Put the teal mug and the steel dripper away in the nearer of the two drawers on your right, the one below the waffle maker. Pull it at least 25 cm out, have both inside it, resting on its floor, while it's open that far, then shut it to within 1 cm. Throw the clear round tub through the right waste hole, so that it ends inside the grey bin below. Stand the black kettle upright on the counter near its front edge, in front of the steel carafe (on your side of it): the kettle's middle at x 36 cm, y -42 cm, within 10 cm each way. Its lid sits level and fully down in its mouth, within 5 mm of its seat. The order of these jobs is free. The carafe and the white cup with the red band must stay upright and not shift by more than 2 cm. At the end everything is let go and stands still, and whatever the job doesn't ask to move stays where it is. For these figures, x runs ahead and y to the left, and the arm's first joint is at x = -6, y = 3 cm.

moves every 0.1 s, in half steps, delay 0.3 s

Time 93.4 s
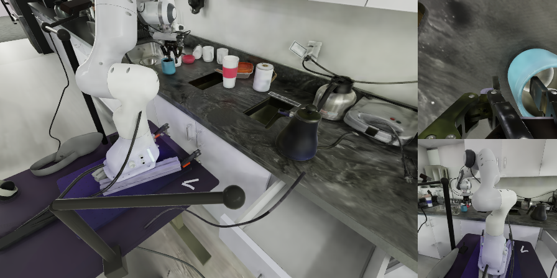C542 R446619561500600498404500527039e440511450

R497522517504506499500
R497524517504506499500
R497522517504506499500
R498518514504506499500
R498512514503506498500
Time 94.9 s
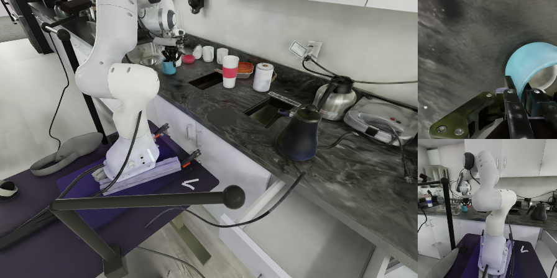C542 R446625563501600500405501530011e439513453

hold
hold
hold
hold
hold
hold
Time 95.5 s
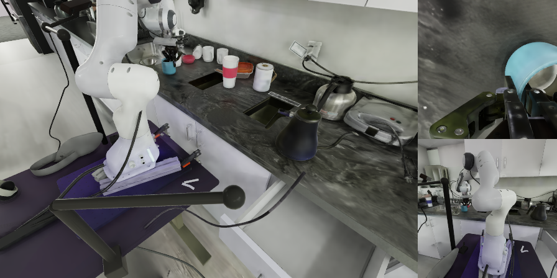C542 R445625564500600500405500530010e439514453

hold
hold
R500494497
R500488497
R500482497
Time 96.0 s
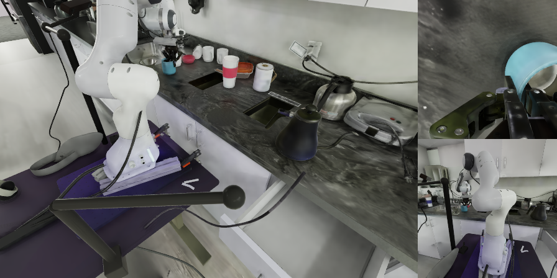C542 R445625564500600499405500530010e439514454

R499476498
R500476500
R500478500
R500482500
R499484498
R500484497
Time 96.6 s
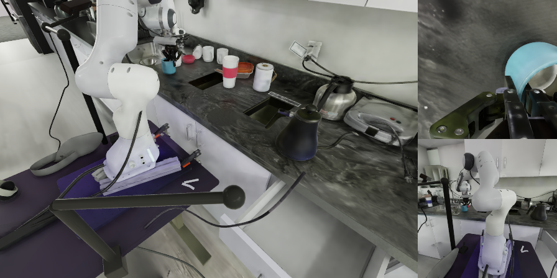C542 R445624564500600498405500530010e439514454

R499486496
R499490496
R499494496
R499498496
R498502494
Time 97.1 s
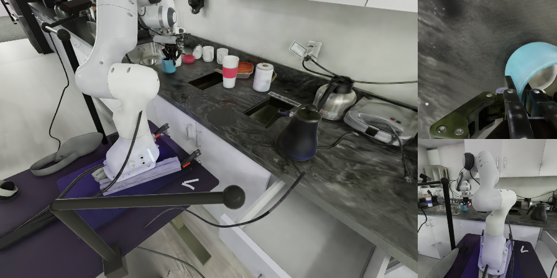C542 R446623564500600499405500530010e439513453

R498504494
R499504496
R499502496
hold
hold
hold
